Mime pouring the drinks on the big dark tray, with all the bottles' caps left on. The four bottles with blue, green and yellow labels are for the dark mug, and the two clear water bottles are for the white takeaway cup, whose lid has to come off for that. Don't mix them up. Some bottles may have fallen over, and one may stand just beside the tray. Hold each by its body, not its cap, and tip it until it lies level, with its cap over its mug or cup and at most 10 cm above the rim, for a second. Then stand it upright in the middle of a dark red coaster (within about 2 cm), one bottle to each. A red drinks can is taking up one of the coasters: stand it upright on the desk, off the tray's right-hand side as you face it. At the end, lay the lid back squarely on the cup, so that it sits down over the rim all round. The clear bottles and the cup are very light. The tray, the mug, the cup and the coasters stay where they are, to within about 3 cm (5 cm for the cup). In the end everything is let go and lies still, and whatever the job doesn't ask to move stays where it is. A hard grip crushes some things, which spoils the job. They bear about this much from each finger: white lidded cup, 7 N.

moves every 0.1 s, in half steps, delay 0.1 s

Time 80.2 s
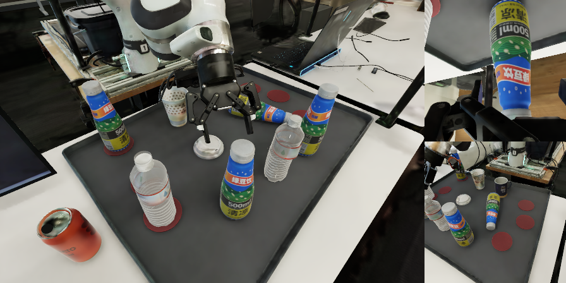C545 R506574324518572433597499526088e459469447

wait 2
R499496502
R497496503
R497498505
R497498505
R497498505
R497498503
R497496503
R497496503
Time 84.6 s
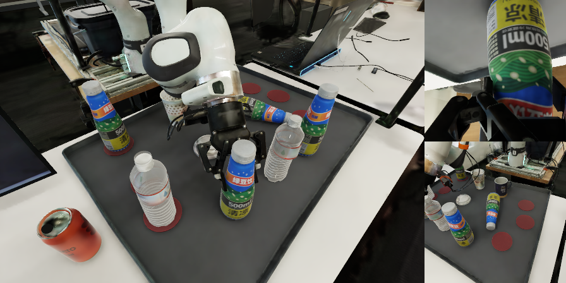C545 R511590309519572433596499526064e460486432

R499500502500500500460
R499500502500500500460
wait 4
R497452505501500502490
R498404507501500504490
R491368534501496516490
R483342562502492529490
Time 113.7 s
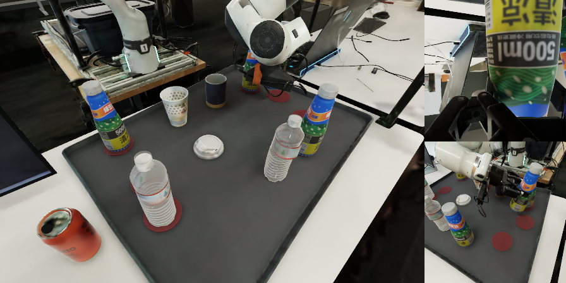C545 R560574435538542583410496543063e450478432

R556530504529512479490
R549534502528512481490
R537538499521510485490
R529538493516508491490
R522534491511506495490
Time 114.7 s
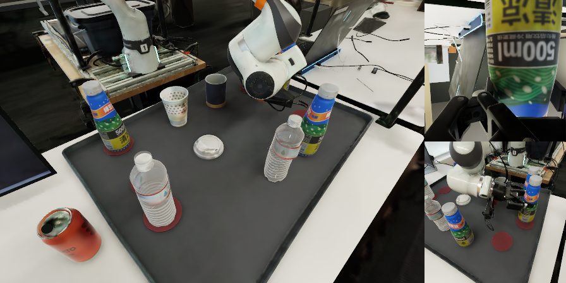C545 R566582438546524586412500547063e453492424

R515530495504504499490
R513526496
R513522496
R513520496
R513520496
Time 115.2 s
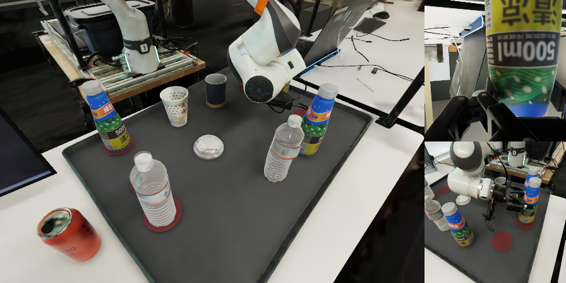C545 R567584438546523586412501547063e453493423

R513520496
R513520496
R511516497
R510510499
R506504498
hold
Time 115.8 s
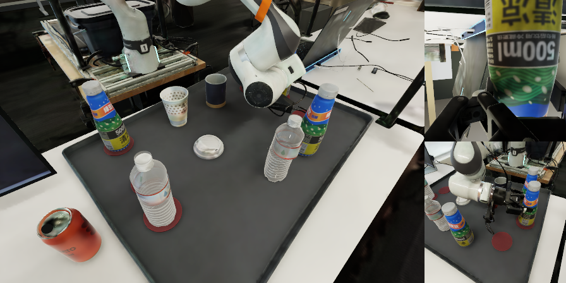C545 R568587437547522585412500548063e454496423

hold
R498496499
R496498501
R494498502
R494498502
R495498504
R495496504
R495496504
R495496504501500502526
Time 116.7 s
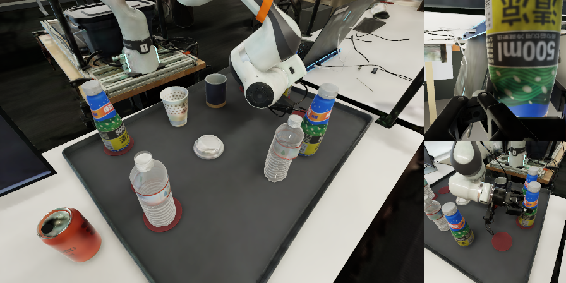C545 R569587437548522585413500549063e455496423

R495498504501500502526
R495498504501500502526
R496500501501500502519
R496502501500500500509
hold
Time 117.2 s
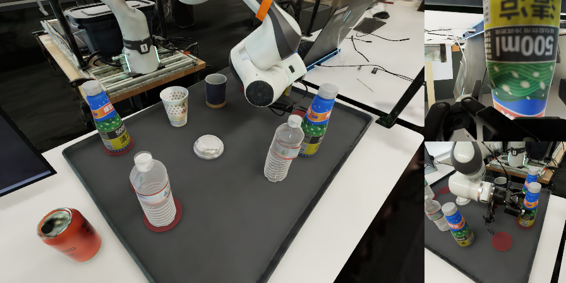C545 R569586437547522585413500549088e454495423

hold
hold
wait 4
R488492472
R474486447
R461480426
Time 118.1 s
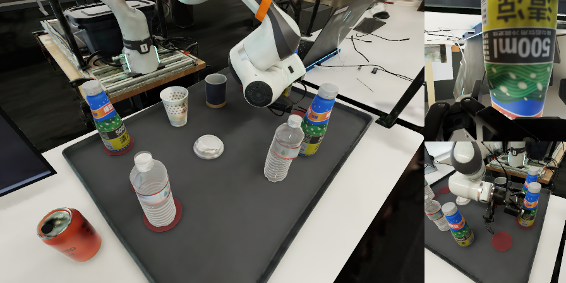C545 R568586436548523585413500549088e454495423

R451474414
R456474415500508506500
R463478419498518513500
R479478425496530520500
R495478428495540525500
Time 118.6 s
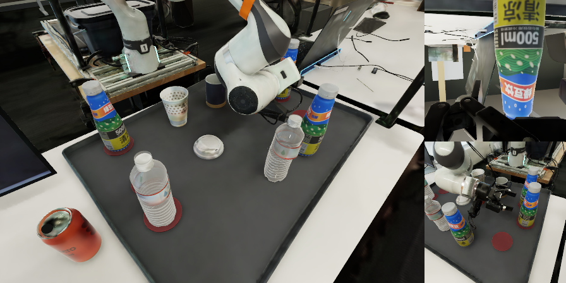C545 R561583420554524580417500556088e448493422

R505480434494546527500
R508480437494548529500
R504482438494550529500
R500482437494550529500
R493482435494550529500
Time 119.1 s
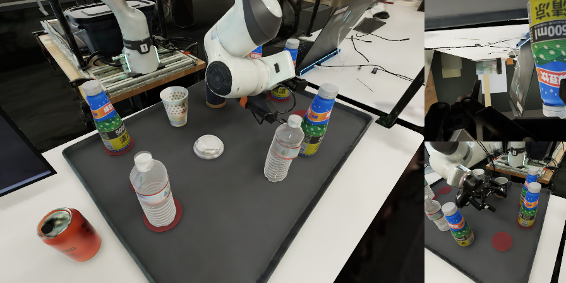C545 R564579404572535560438494578088e444482426

R491482434494550529500
R486480433496550528500
R484480434496550528500
R485480436495550526500
R485480438495552526500
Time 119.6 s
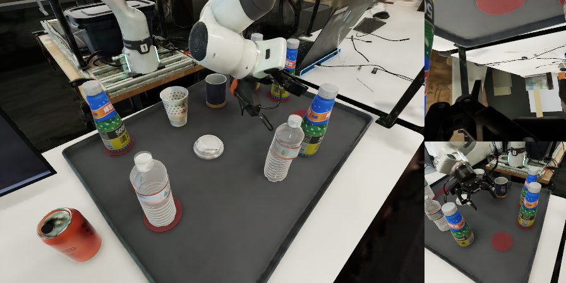C545 R562576389581549532468491595088e443472434

R484480440497552526500
R480480441497550526500
R476480442497550524500
R474478443497550524500
R485484463499536517500
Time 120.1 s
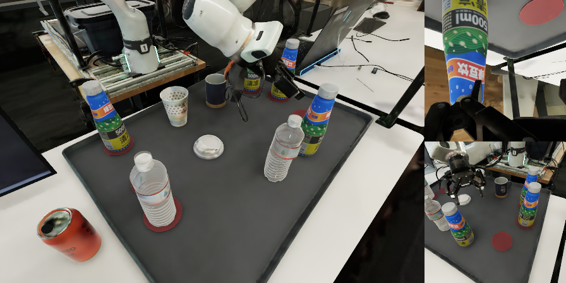C545 R557573375578563502502495600088e444465441

R486486469500534515500
R489490470500532513500
R488492468500532513500
R496494480500524508500
R509502489502516506500
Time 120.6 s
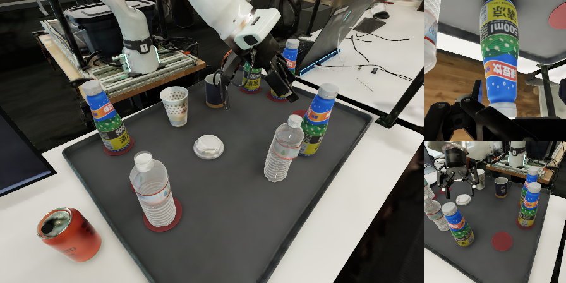C545 R552571366570570483524499597088e446463446

R517508493503510503500
R521514494503508503500
R527516492503508503500
R530520489501506504500
R534522488501506502500
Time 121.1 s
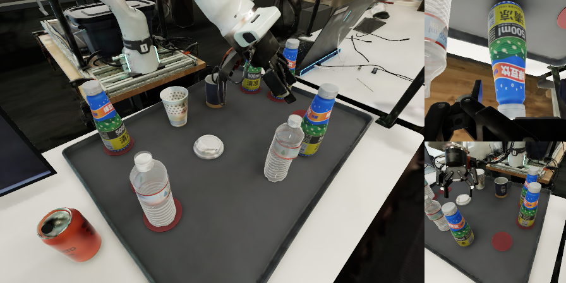C545 R551572365567571479530500595088e448463447

R537522485
R535518485
R532514488
R530510489
R529508491
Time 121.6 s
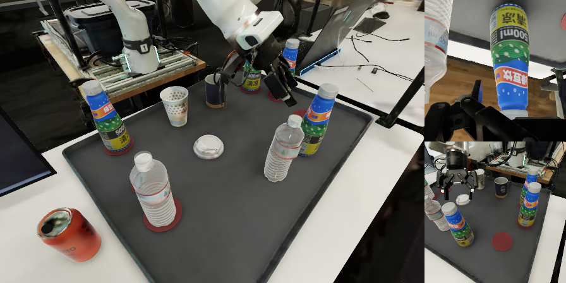C545 R552574364566572477532501595088e449464446

R529508491
R529508493
R525508494
R518508497
R510504497
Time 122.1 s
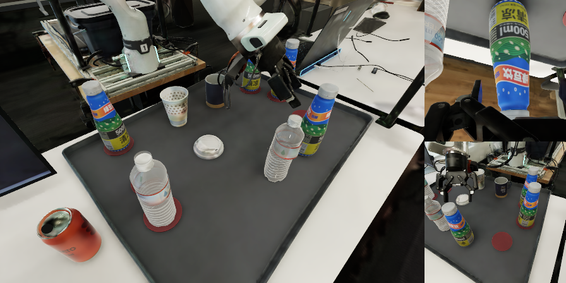C545 R555574364566572478532500595088e450466444

R503500497
hold
R498496501
R496498501
R495498504
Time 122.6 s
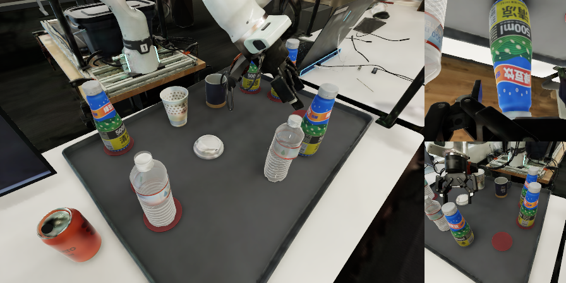C545 R556575363566572477533500595088e451467443

R495498504
R495498504
R495498504
R495498504
R495498504
R515520495
R534540490
R550556485
R549554483
R552554478
R549548475
R546540474
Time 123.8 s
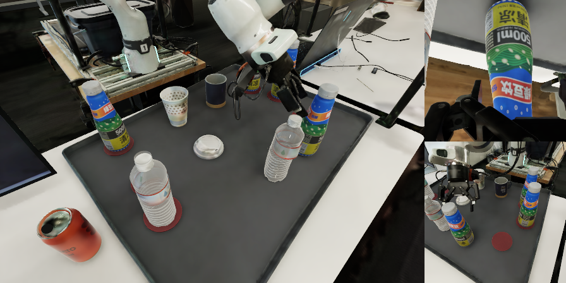C545 R561582363566572478532499595088e455473440

R541536475
R535532479
R532528480
R528524483
R526524484
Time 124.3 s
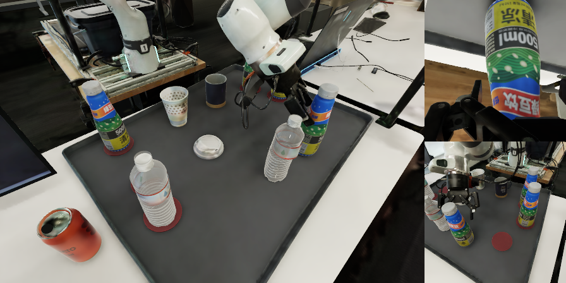C545 R566587361566572478532499595088e458478437

R526524484
R525524484
R521520485
R517516488
R514512490
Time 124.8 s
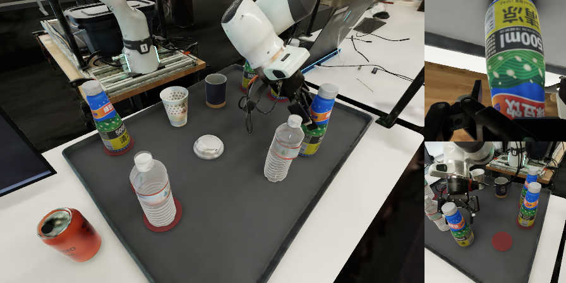C545 R568589360566572478532499595088e460481436

R512510490
R510510491
R510510491
R508510493
R507508496
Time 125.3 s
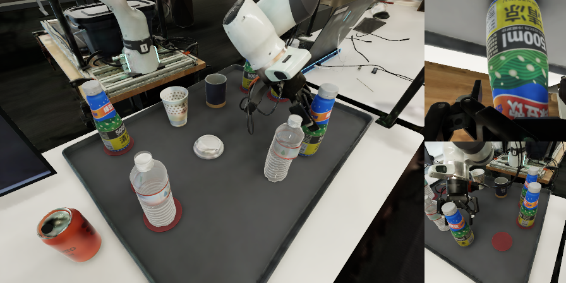C545 R569590359566572478532500595088e461482436

R503504497
hold
hold
hold
hold
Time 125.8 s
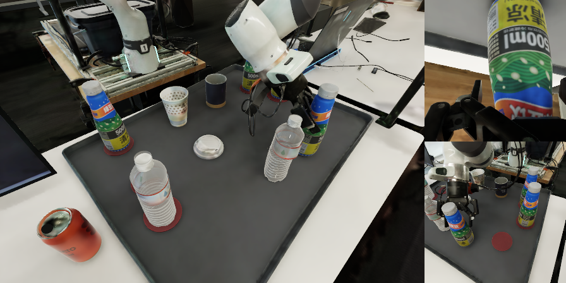C545 R570590358566572477533500595088e462483436

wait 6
R499498502501500502460
R499498502501500502460
R499498504500500500460
R499498504500500500460
R499498504500500500460
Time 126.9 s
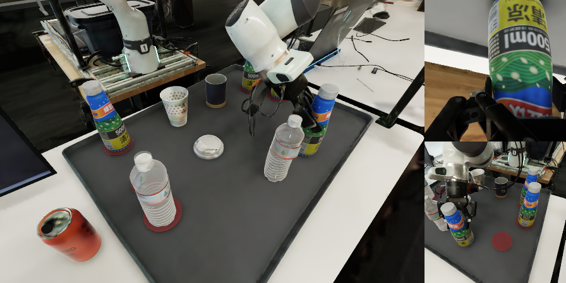C545 R570590358566572477533500594065e462483436

R499500504500500500460
R499500504500500500460
R499500504500500500460
R499500504
R499500504
R499500504
R499500504
R495454506501498502490
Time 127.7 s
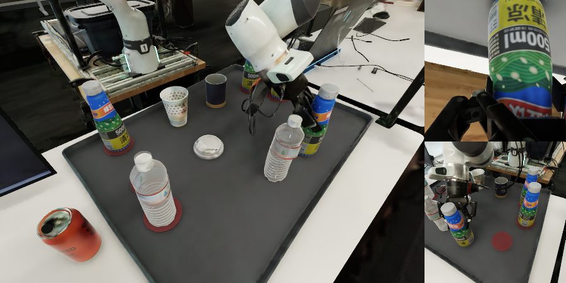C545 R570590358565572477533500594064e462482437

R492408507499496504490
R468402518496486516490
R445412533493478525490
R420442547492472536490
R407468553492468542490
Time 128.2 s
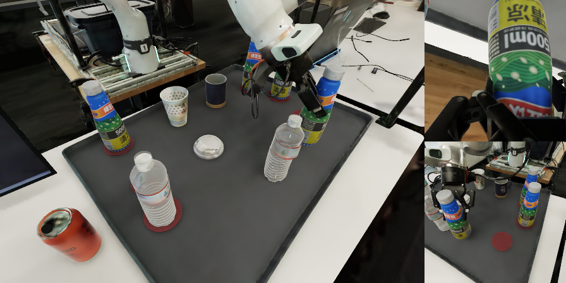C545 R567578359562575478526507596064e461474444

R404484556490468545490
R406490555489466545490
R410492556489466545490
R414492555489466545490
R417492552489466545490
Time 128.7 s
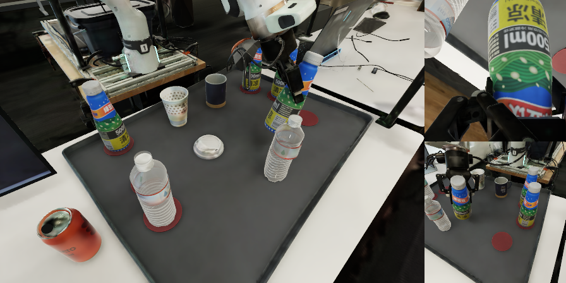C545 R552575368544588481502520598064e457463455

R418492548489468545490
R421492544487468546490
R421492543487468546490
R423492542487466546490
R424492540486466544490
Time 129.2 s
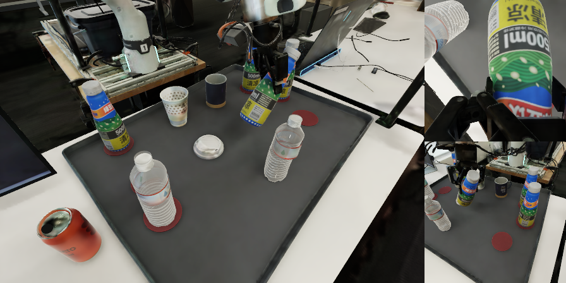C545 R538575376522595480474526593064e453456463

R426492537484468544490
R427490535484468544490
R426490533482468545490
R428488530482468545490
R429486528482468545490
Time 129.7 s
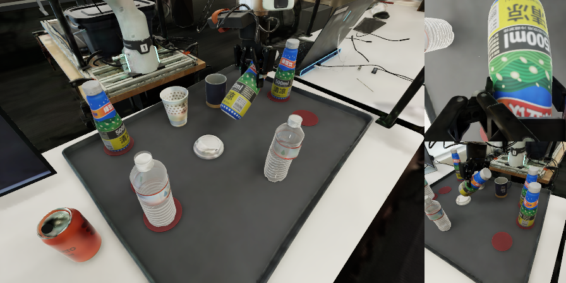C545 R525576384501596474448523582064e448452469

R428484526482468545490
R430484523480468544490
R431482521480468544490
R431482521480468544490
R432480518480468544490
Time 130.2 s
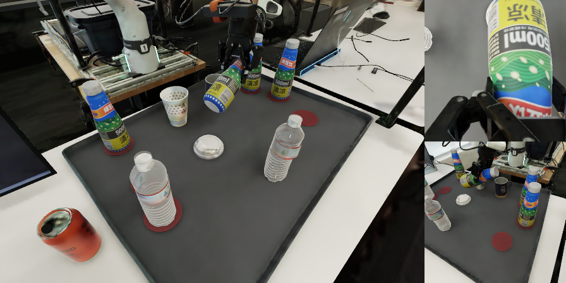C545 R512576392482591463426512566064e444450473

R436478517477468542490
R438478517477468542490
R458476506481478529490
R464476505483480526490
R468474499482482524490
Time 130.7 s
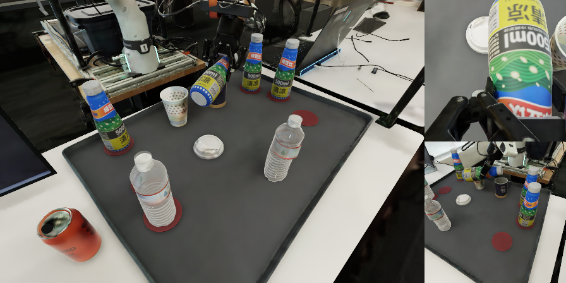C545 R501577398470582451413497549064e441448476

R470474497480480525490
R479474494483484520490
R483474493484488517490
R488474489483490513490
R490476488483490513490
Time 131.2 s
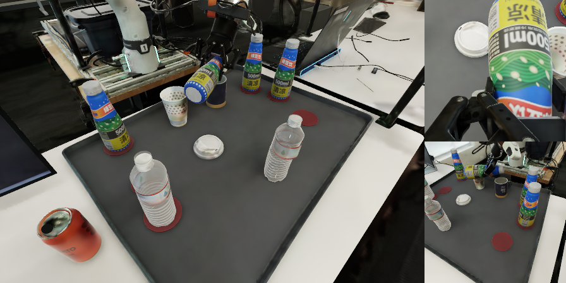C545 R495578401465576445409488540064e439447478

R490476488485490513490
R492478488485490513490
R492476488485490513490
R497474484486492508490
R503472482487494506490
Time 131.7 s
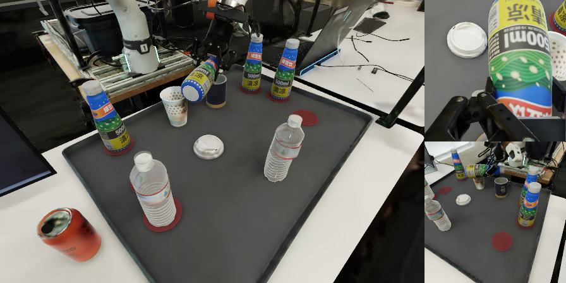C545 R491579403463572441408481535064e439447478

R508470479486496502490
R510470478488498502490
R510470478488498502490
R510470478488498502490
R511474480490500501490
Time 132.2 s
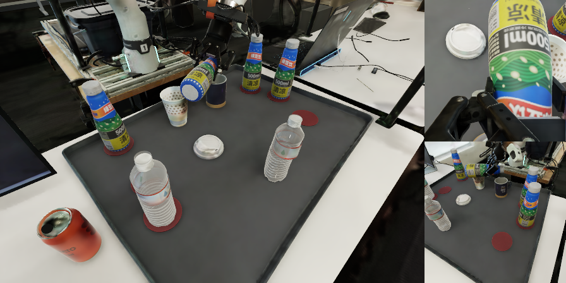C545 R490578403463570439408481534064e438447479

R510482484492500500490
R509492489
R507498494
R503504497
R502506499
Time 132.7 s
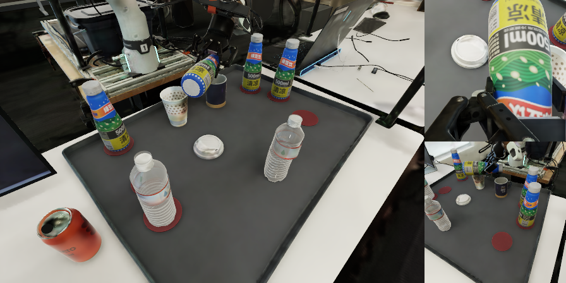C545 R492575401463567436408482534064e438447479

R500506500
R500506500
R500506500
R502504499
hold
hold
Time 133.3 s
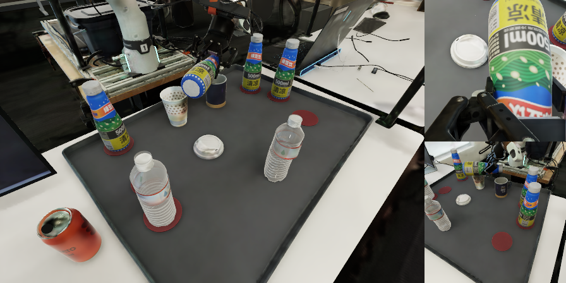C545 R492575401463567436408482534064e439447479

hold
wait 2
R523492501509506489490
R547484503517512480490
R573486505528518469490
R589494505535520462490
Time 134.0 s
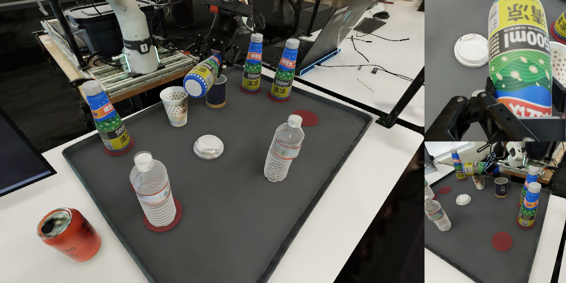C545 R495574401463570439409485538064e439447478

R596502500538520459490
R596508494538520459490
R600512491538520459490
R601514488536520460490
R604512485536520460490
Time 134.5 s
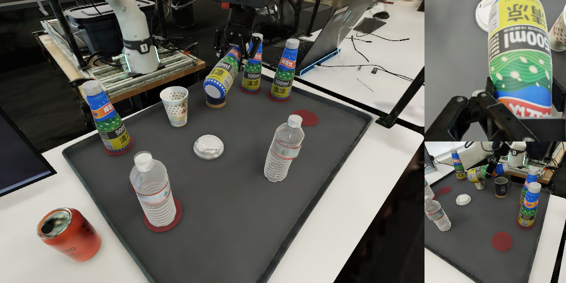C545 R512573404475589461413498550064e441448477

R606512483533520459490
R609510480533522459490
R609508480532522459490
R610508477531520457490
R610506475531520457490
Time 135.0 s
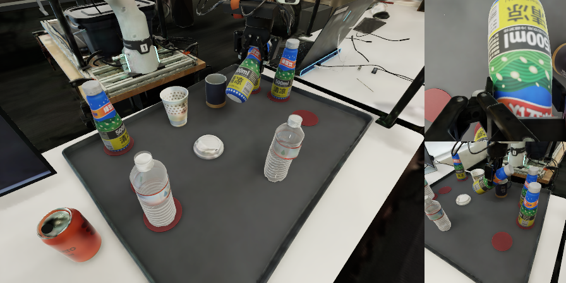C545 R531575405494599485423505564064e448451473

R609506473531520457490
R610504471529522456490
R612504469529522456490
R611504467529522456490
R610504463529524456490
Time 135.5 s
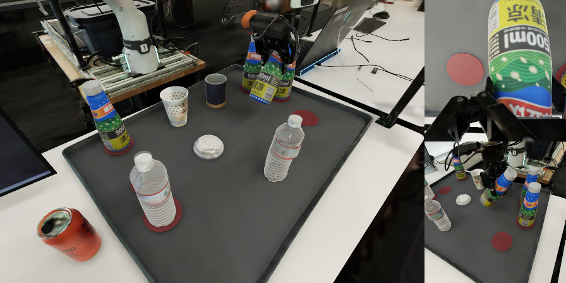C545 R550576405518598506436507576064e455456467

R609504461527524456490
R608502457527524456490
R608502457527524456490
R608504455525526457490
R603506452525526459490
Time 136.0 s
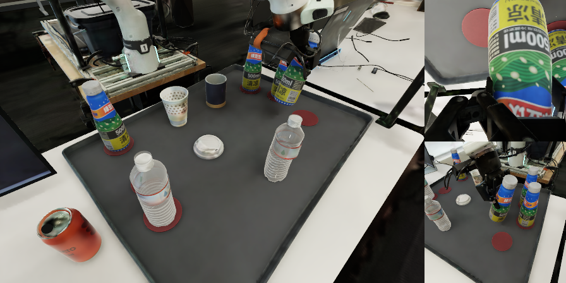C545 R569576405543587522450503586064e461463459

R574506455516518470490
R560522455511516474490
R548530458510516476490
R540532461508514477490
R526536461503512482490
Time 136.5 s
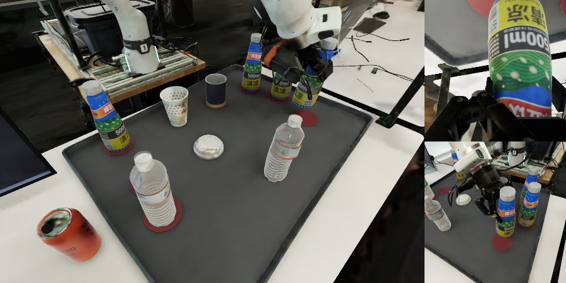C545 R582579403559576529459497591064e465471452

R513534461498508488490
R506530463495506491490
R502524464494506493490
R500520466492506494490
R500514466492506494490
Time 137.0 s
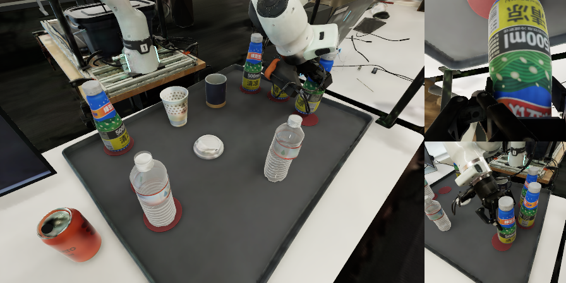C545 R584585403562572530460495592064e468476448

R498514467492506494490
R498516467492506494490
R496518466492506494490
R496514466493506496490
R496510466494506495490
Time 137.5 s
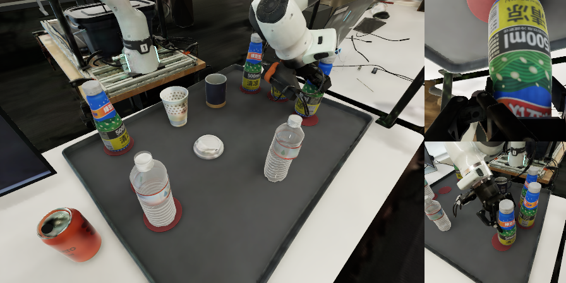C545 R585588403562572530461496592064e468477447

R496504466494506495490
R496502466494506493490
R497502468494506493490
R497502468493506496490
R494502473495504497490
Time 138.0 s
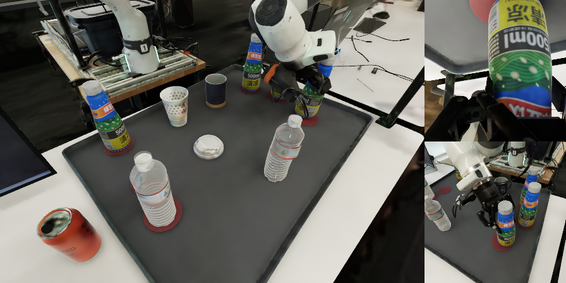C545 R585588401563572529462497592064e468478447

R497502482
R500500492
hold
hold
hold
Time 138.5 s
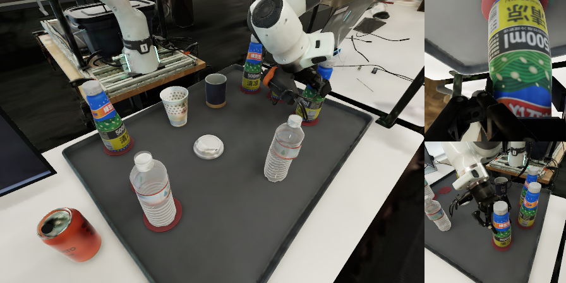C545 R584589398565572526463499593064e468478446

hold
hold
hold
R500502500500500500524
R500502500500500500524
R500500500500500500524
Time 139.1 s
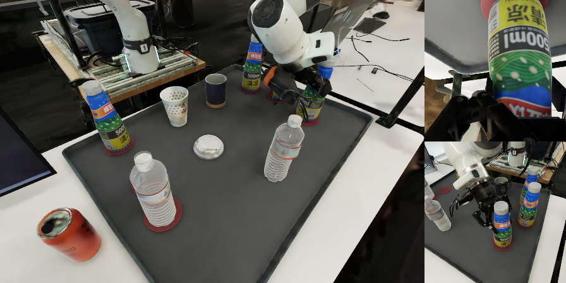C545 R584589398565572526463499593067e468478446

R500500500500500500517
R498502501500500500508
R499502502
R499504502
R499504502
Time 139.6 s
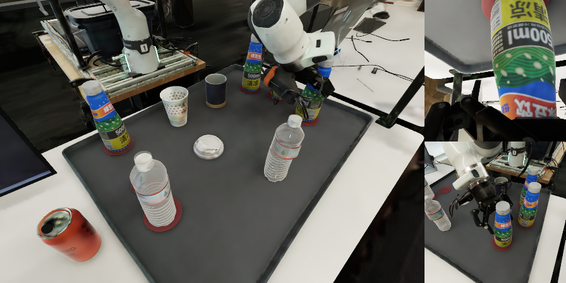C545 R585588398565571526463499593088e468478446

R499502502
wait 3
R467466489
R436432475
R413412461500510500500
R397402458501518502500
R401420455503530503500
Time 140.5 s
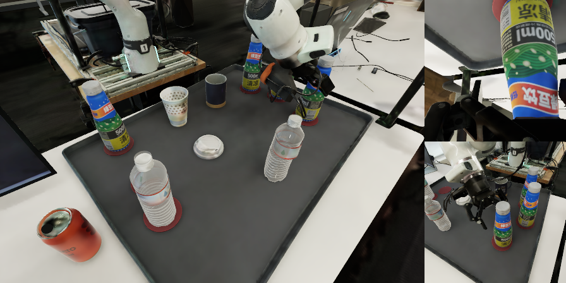C545 R580582392566571522466502594088e465475446

R409442454506540505500
R419466447506546507500
R424480443506550507500
R427486438506550505500
R427484436506552505500
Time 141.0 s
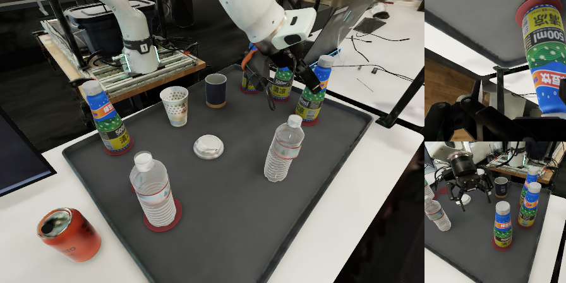C545 R567574379569572505491501600088e457466450

R424482435505552503500
R423478438505552503500
R421478440505550503500
R420476443507550502500
R418476443506550500500
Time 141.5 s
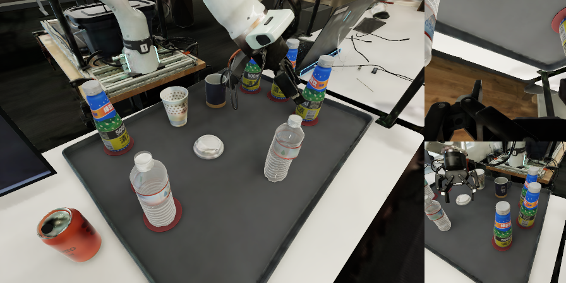C545 R555573365566573483523501597088e455464451

R417476446504550501500
R414478449504550501500
R415478454504548501500
R438480473504534499500
R443482477504530499500
